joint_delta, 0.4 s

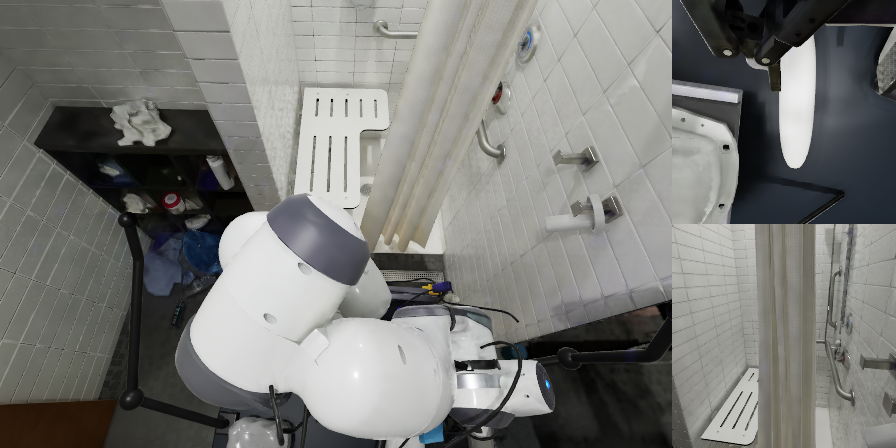R joints -55 -29 -77 -158 -52 106 -4, -219 -140 548, -7 58 -81, -99 -12 0, 70. Camera -223 -5 1390, 46 3 -89, 6 -100 0

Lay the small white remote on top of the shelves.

R518516470491492526506491
